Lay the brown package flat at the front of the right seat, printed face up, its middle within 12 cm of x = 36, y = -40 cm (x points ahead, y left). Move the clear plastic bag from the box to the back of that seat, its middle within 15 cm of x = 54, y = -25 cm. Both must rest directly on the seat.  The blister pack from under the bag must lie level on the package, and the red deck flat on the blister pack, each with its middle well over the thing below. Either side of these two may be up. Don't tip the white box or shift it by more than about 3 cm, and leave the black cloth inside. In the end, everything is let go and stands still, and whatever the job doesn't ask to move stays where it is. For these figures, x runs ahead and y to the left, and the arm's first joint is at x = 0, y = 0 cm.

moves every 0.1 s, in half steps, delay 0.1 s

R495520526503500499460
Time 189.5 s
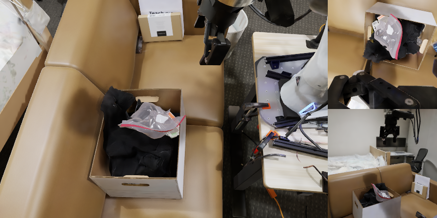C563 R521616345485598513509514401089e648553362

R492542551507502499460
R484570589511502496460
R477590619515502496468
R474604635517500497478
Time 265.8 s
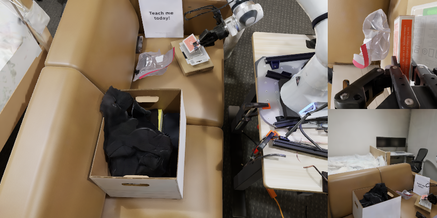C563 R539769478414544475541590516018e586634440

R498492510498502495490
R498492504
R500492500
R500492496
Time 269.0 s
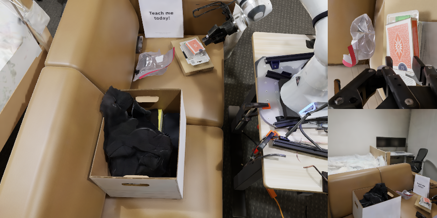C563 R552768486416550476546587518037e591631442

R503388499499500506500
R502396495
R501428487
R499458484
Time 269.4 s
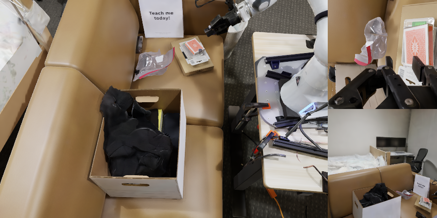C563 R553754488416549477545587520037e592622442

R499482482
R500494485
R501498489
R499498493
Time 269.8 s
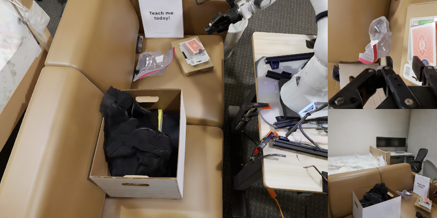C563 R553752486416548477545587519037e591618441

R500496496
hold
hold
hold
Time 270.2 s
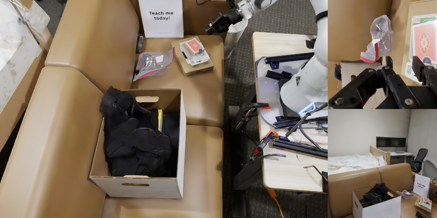C563 R553752486415547476544588518037e591618441

hold
hold
hold
hold
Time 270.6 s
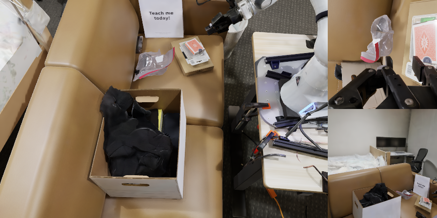C563 R553751486415547476544588518037e591618441

hold
hold
hold
hold
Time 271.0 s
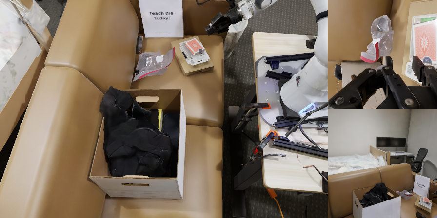C563 R553751486415547476544588518037e591618441

hold
hold
hold
hold
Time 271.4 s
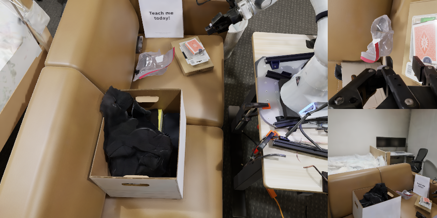C563 R553751486415547476544588518037e591618441

done
